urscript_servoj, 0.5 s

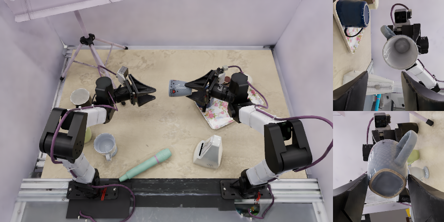R joints 12 89 44 33 -49 83, 346 -76 210, 47 87 -15, -11 -11 -99, 57. L joints -11 98 42 46 53 -83, 348 72 181, 41 -91 -11, 6 -9 99, 46. Camera -152 18 966, 47 -1 -88, 0 -100 0
servoj([0.2127, 1.5554, 0.7652, 0.5676, -0.8628, 1.4407]) # right
rq_move(88) # right
servoj([-0.1941, 1.7036, 0.7281, 0.8104, 0.9281, -1.4521]) # left
rq_move(120) # left

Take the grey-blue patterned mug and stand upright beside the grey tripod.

servoj([0.2237, 1.6162, 0.7172, 0.8808, -0.9042, 1.5668]) # right
rq_move(208) # right
servoj([-0.2119, 1.7806, 0.7356, 1.0347, 0.9284, -1.5841]) # left
rq_move(119) # left
